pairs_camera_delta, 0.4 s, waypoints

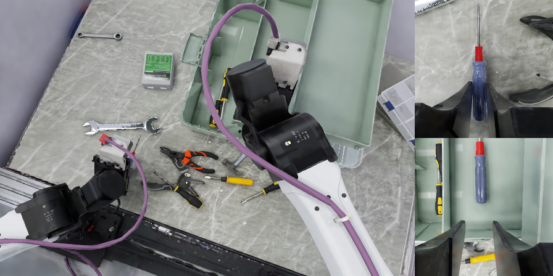R 116 -71 562, 23 -49 84, 96 25 -12, 32. L -215 80 709, 22 -48 85, 95 31 -7, 17. Camera 763, 1 -21 -98

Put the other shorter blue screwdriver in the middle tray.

R: position x=-1 y=+57 z=+3 rotation rx=+1.4 ry=-0.4 rz=+0.9 grip=+1 | L: position x=+41 y=-21 z=-48 rotation rx=-0.8 ry=+2.1 rz=-0.9 grip=-17
